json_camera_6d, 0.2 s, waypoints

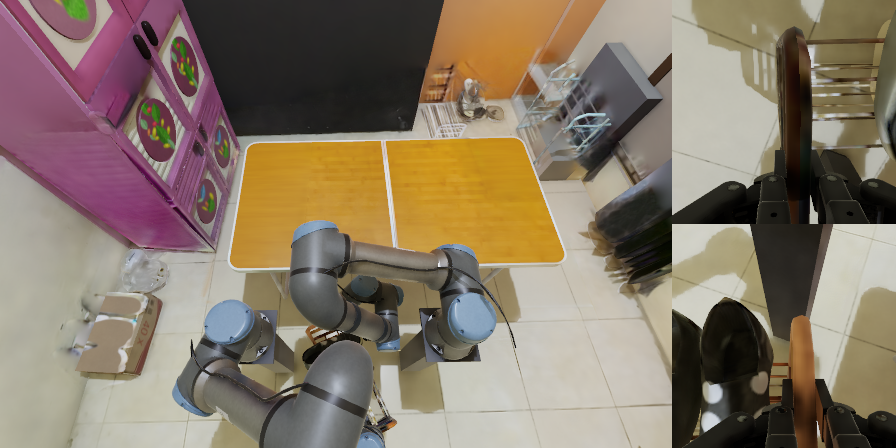R -46 369 1233, -47 60 65, -39 -80 46, 16. L 118 685 1062, 12 44 89, -39 -80 45, 16. Camera 1073, -2 -49 -87
{"right": {"position": [-0.046, 0.369, 1.233], "rotation": [-0.796, 0.038, -0.604, -0.385, -0.802, 0.457], "gripper": 0.016}, "left": {"position": [0.118, 0.685, 1.062], "rotation": [-0.913, 0.402, -0.075, -0.391, -0.803, 0.450], "gripper": 0.016}}

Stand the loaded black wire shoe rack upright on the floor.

{"right": {"position": [-0.045, 0.370, 1.235], "rotation": [-0.797, 0.040, -0.603, -0.386, -0.802, 0.457], "gripper": 0.000}, "left": {"position": [0.119, 0.686, 1.063], "rotation": [-0.912, 0.403, -0.075, -0.391, -0.802, 0.452], "gripper": 0.000}}
